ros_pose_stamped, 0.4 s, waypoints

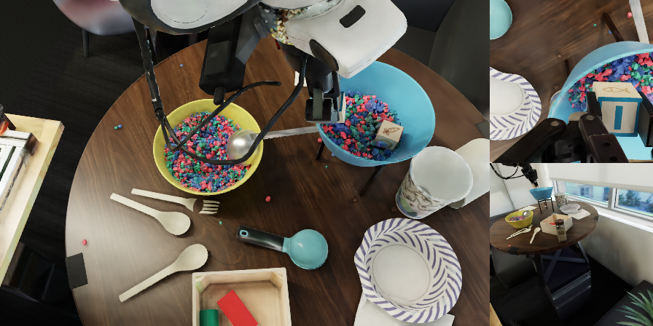R 660 210 221, 27 9 -96, -3 100 9, 29. Camera 606 -112 668, -8 44 -89, 98 17 0
pose: {position: {x: 0.6598, y: 0.2105, z: 0.2208}, orientation: {x: -0.007, y: 0.989, z: 0.045, w: 0.139}}
gripper: {position: 0.0287}

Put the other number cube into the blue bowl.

pose: {position: {x: 0.6953, y: 0.2423, z: 0.2134}, orientation: {x: -0.009, y: 0.991, z: 0.041, w: 0.125}}
gripper: {position: 0.0000}
